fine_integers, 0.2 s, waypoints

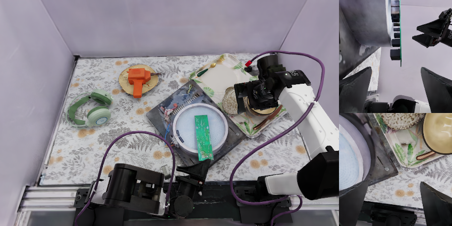R 289 -266 180, 40 6 -91, 15 -99 0, 84. L 97 -90 95, 93 -37 -3, 5 5 100, 79. Camera -127 25 847, 51 2 -86, 0 -100 -2
28902,-26602,17978,-30311,-2316,-6496,8397,9738,-8961,9515,13502,9804,8756,7935

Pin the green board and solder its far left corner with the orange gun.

28905,-26601,17974,-30312,-2344,-6474,8438,9084,-8660,10021,13360,9926,8688,8038
